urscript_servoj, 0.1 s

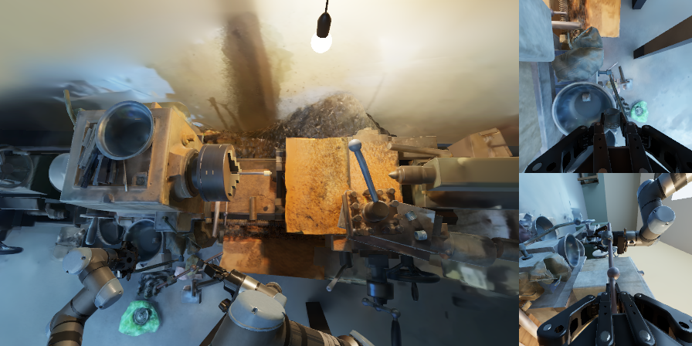R joints -34 -143 -131 91 95 -85, 418 173 123, 48 87 -4, 10 -1 100, 11. L joints -49 -105 -118 -49 95 135, 443 487 39, -8 5 -100, -99 8 8, 29. Camera 506 -167 1050, 24 11 -97, -7 -99 -13
servoj([-0.5930, -2.4902, -2.2866, 1.5962, 1.6591, -1.4862]) # right
rq_move(222) # right
servoj([-0.8590, -1.8393, -2.0552, -0.8465, 1.6595, 2.3596]) # left
rq_move(171) # left

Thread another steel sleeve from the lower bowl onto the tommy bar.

rq_move(255) # right
servoj([-0.8671, -1.5135, -2.1980, -1.0096, 1.6298, 2.0760]) # left
rq_move(254) # left
